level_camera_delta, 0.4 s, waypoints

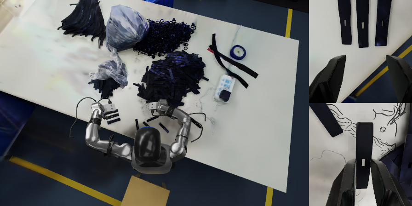R 45 1094 313, 1 100 0, 8 0 100, 16. L -344 1037 271, 1 100 0, 29 -1 -96, 49. Camera 1133, -1 95 32, 100 1 0

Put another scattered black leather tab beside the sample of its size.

R583492459500527500485 L500500500500500500501
